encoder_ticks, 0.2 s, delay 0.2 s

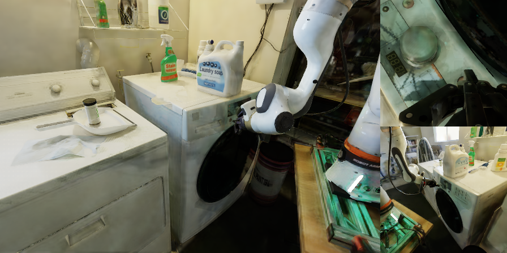R joints -20 11 24 -155 -117 120 98, 458 -123 -99, 54 -71 -45, 8 58 -81, 0. Camera 332 720 312, 35 -80 -48, -91 -42 4
1823,2169,2317,288,712,3410,3163,0

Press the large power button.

1818,2181,2308,290,683,3398,3191,0
